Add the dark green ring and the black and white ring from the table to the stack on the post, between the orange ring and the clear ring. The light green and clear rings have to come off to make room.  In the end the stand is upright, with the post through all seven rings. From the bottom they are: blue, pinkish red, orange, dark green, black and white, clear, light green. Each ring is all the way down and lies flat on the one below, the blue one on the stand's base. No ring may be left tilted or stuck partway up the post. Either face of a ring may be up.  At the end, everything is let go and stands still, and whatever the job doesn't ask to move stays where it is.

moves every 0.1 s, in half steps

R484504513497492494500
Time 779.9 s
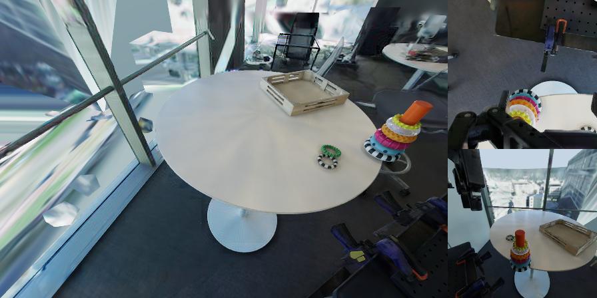C546 R644541330521598495422514440088e664462219

R470510528492486491500
R451516547487474484500
R439520568484468478500
R448516564486472480500
R448520572484470478500
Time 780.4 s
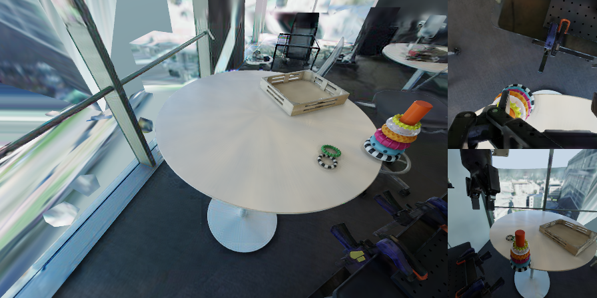C546 R636545335529595493432515429088e661457230

R449522578482466477500
R463512565487472482500
R460518570484470480500
R458522572484466476500
R457528577481462475500
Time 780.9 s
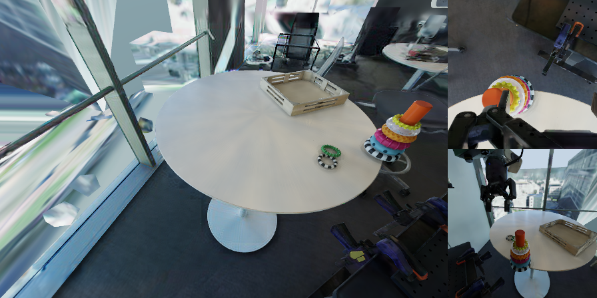C546 R628550344541591491448515416088e652453248

R455536579479458471500
R465544577479458471500
R473550576476458470500
R488556569476458470500
R499560565478458469500
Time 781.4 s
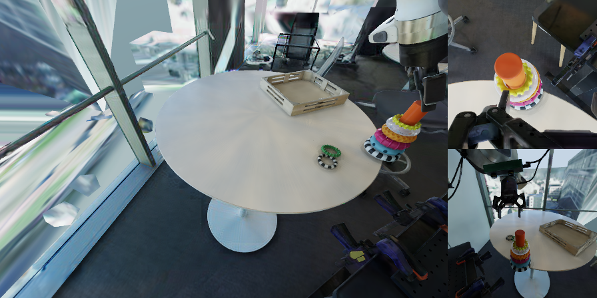C546 R624560355557582492473510404088e641453266

R513558552481462473500
R520552543484468478500
R520544535487474486500
R519534529492478489500
R512518524495486493500
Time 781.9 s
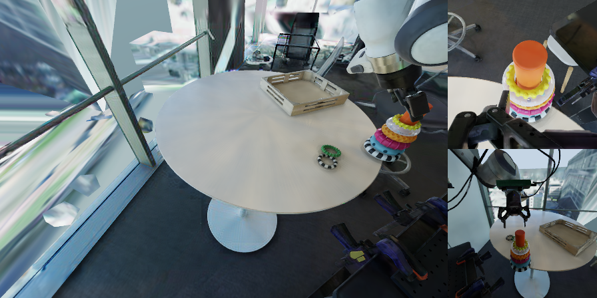C546 R627570359568573495490502400088e635456276

R516514520497488494500
R517512517497490496500
R517512515497490496500
R519514513498490498500
R519516513500492498500
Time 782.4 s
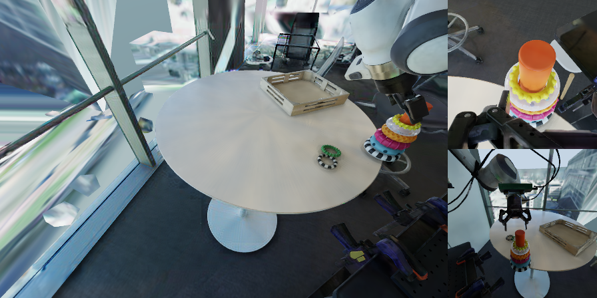C546 R629572360570572497495500400088e634457278

R521516513500492498500
R518514511500492498500
R514510510500494498500
R510506510
R506502511
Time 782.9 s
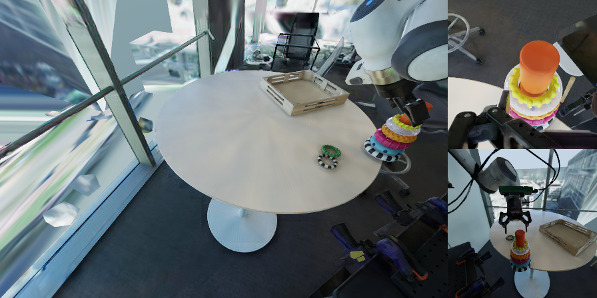C546 R631574360571571497496500400088e634457279

R506500511
R506500511
R506500509
R503500506
hold
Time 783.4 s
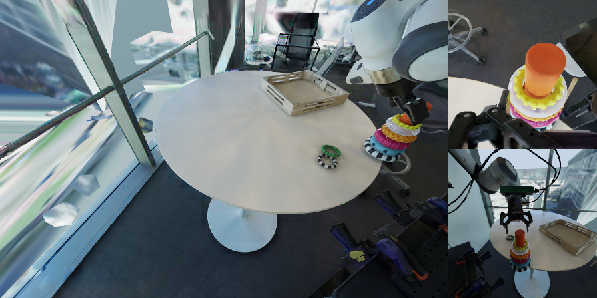C546 R632574362571571499498500400088e634457279

hold
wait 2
R509516505
R518532511
R529544513
R533548512
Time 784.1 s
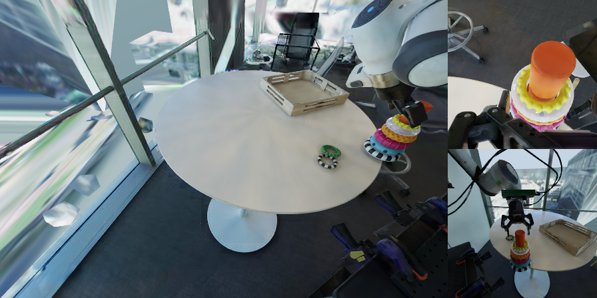C546 R634578363571571499499500400088e634457280

R526538510
R521530504
R517524503
R516520501
R512514500
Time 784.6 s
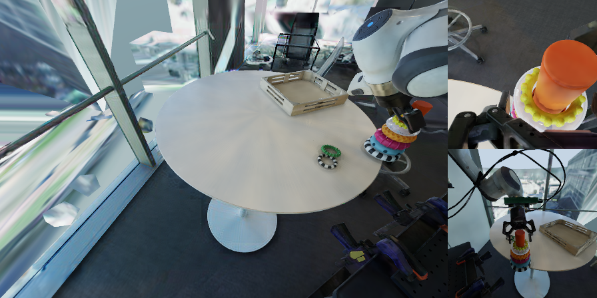C546 R639584364571571499500498400088e633459284

R512514498
R512514498
R512514500
R514516500
R514514500
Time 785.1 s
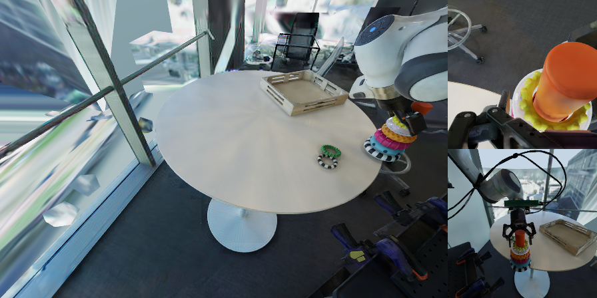C546 R641586364571571499500498400088e634459284

R510510498
R504506499
hold
hold
hold
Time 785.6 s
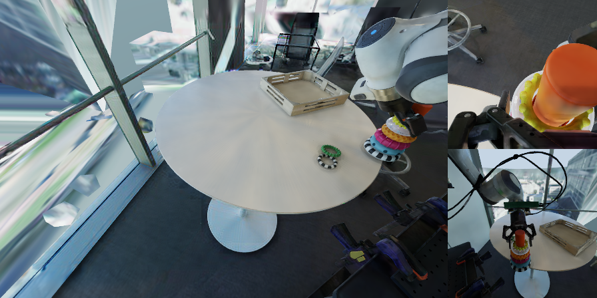C546 R642587364571571499499499400088e634459285

hold
hold
hold
R500500500500500500460
R500500500500498500460
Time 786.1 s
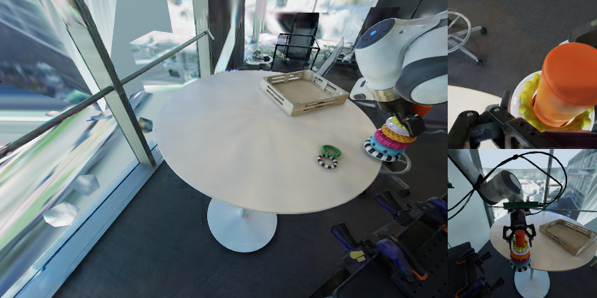C546 R642587364571571499498500400085e634459285

R500500500500498500460
R500500500500498500460
R498500500500500500460
R498500498500500500460
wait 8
R500478498
R500456498
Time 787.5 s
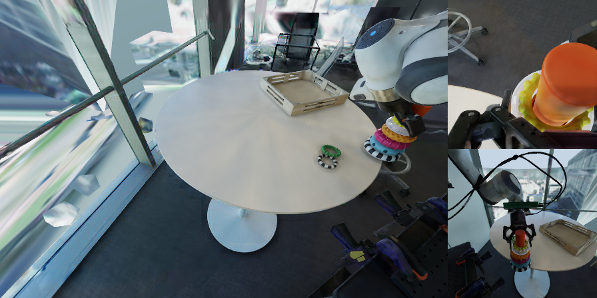C546 R642587364571571499498500400084e634459284

R500428498
R501402496
R503386493
R503380491
R502380487494500503490
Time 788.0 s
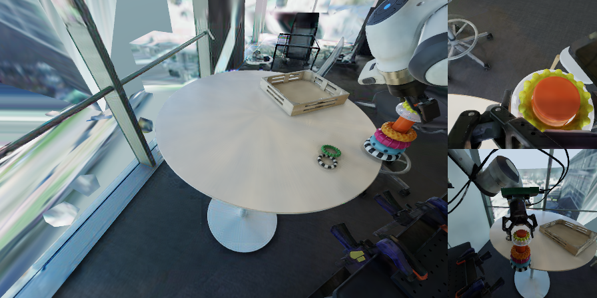C546 R642573365572570502499503400084e637456277

R500384486492502503490
R481392507492496503490
R463400531492492503490
R448438550491488504490
R439472559490486502490
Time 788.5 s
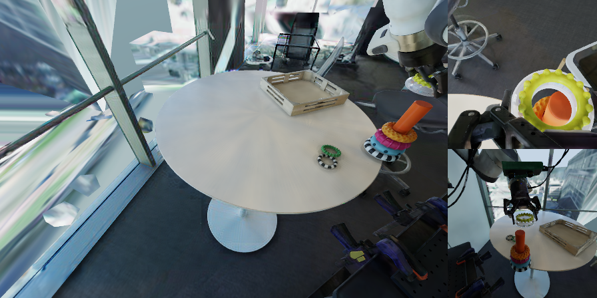C546 R638556370571570507505505400084e639454272

R440502563488486500490
R448538562488488500490
R454562561490490500490
R460578560492490499490
R474560547493492497490
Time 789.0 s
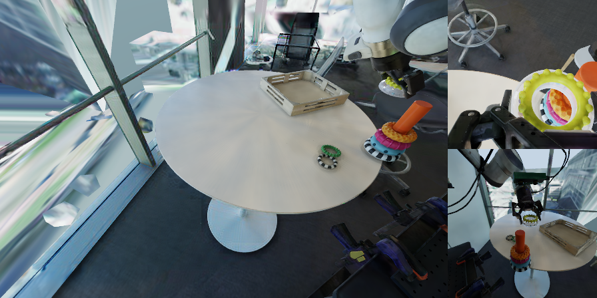C546 R629565379569571510513502401084e634458280

R479560544495492497490
R479564542498492498490
R477572545500492498490
R484558535
R486564535
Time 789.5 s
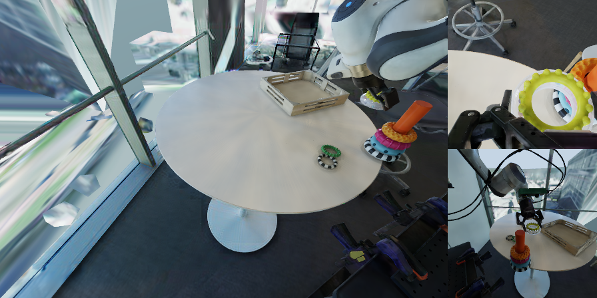C546 R625578383569571513518500402084e629462289

R486570535500496498490
R483578540
R488562535500496498490
R490566534
R490572534502496498490
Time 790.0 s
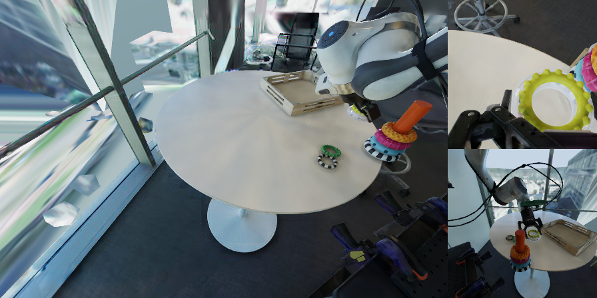C546 R622591386569571515521500402084e624468297

R488576537502494498490
R492576534
R493570532
R495558531
R497546529
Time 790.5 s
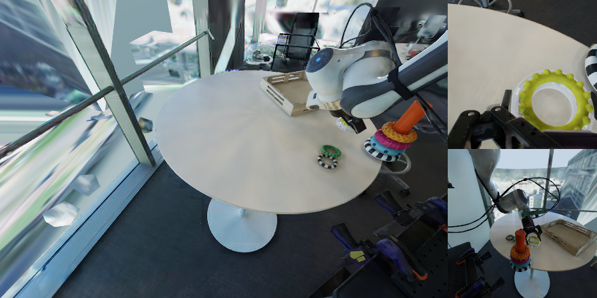C546 R620605388568571516524499403084e621474304

R501528528502498498490
R503520526
R504516522
R505514519
R505516519
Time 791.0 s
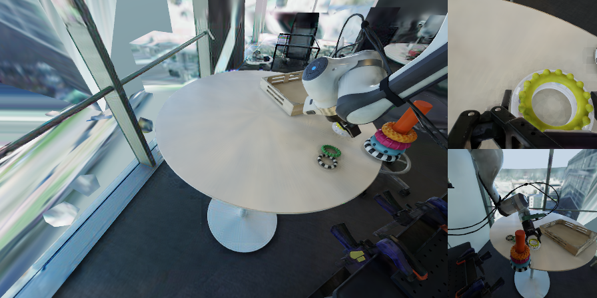C546 R619610389568571517525499403084e619478307

R505516519
R505516519
R506514521
R508508521
R508502521
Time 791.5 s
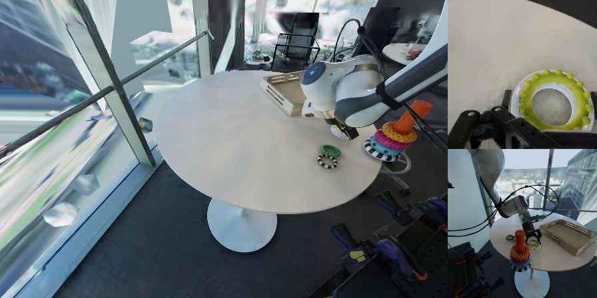C546 R619613389568571517525499403084e618479308

R507502517
R507502517
R507502517
R505502515
R504502509
R501502504
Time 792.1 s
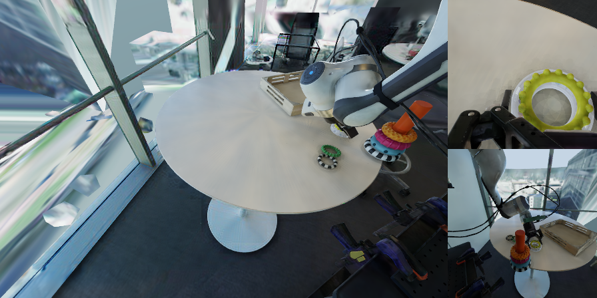C546 R620613392568571517525500403084e618480309

hold
hold
hold
R500500498498500500514
R500500498498500500505
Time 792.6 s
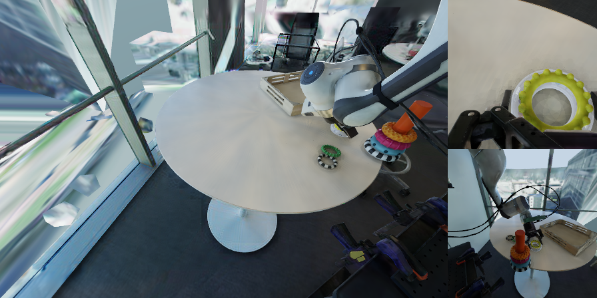C546 R620613392569571518525500403086e618480309

R500500498498500500505
hold
hold
R498494500
R498494500
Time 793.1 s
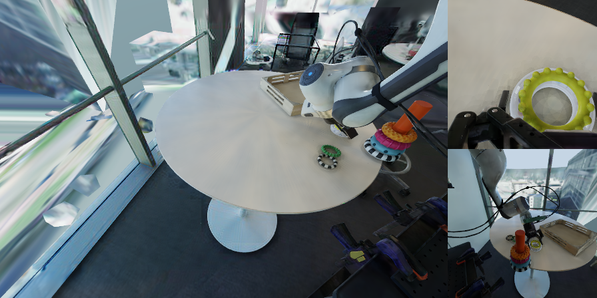C546 R620614392569571517525500403088e618481309

R500494498
R502496498
R501496496
R501496496
R501496496
R501496496
R501496496
R501496496
R501496496
R501498496
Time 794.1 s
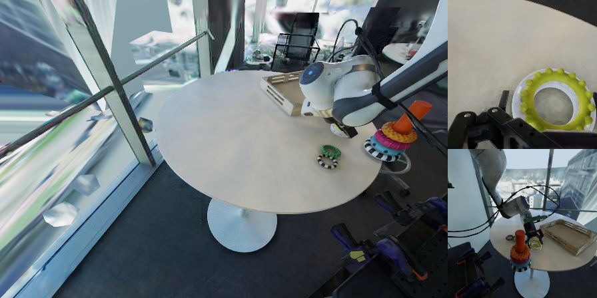C546 R620613392568571517525500403088e618480309

R503498495
R503500495
R503500495
R501500496
R501500496
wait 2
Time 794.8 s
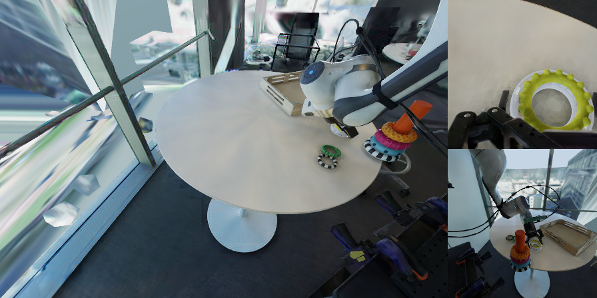C546 R620613392568571517525499403088e618480309

hold
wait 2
R482494493
R463486486
R443476474500494500500
R427466464500486502500
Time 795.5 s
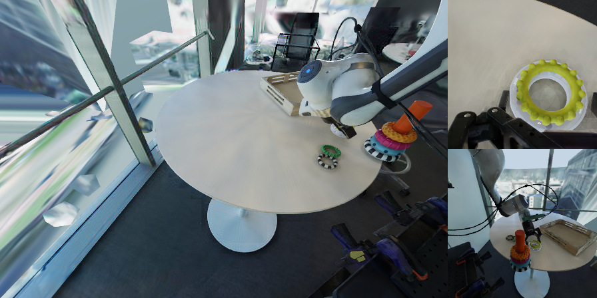C546 R615611389568571517526499403088e618479307

R435468465500484502500
R443468451497474505500
R453468441495466507500
R458470432494458509500
R461470430494450511500
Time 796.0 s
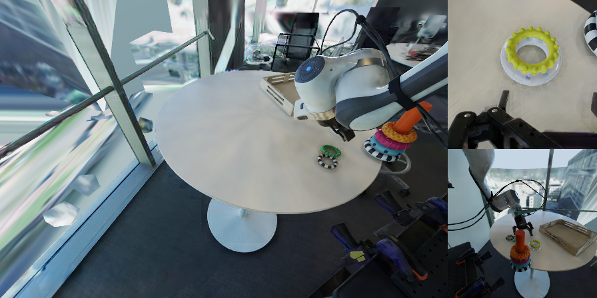C546 R603607379561575525542497409088e618472299

R463470429496448511500
R468472435496448511500
R477478451497460509500
R479482459497464509500
R480488467497468509500
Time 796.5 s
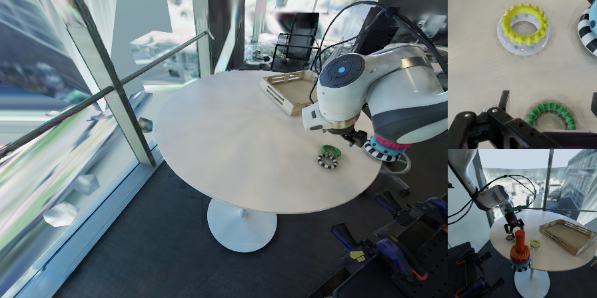C546 R598603368550579536562496422088e624463289

R479492471499468508500
R479494475499472508500
R483496483501478506500
R484500489501480506500
R484506493501482506500
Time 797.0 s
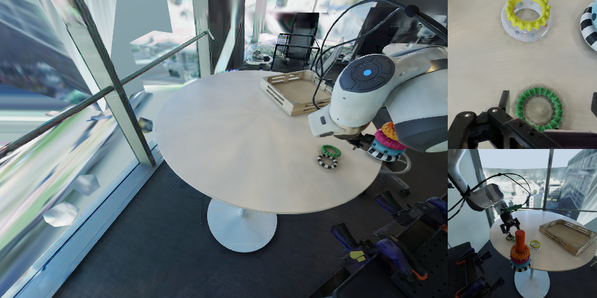C546 R597602363543581540572497430088e627460284

R482510493499480506500
R485514495499480506500
R485512497499482504500
R490508500501486504500
R491504506501490504500
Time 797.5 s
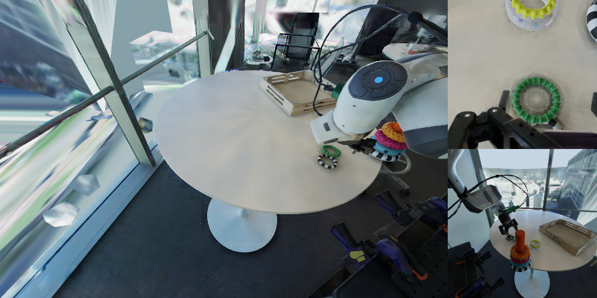C546 R595604360539582542576496436088e627460283

R491502508501492504500
R492500510503494504500
R492500510503494504500
R492500510503494504500
R494502509501496504500
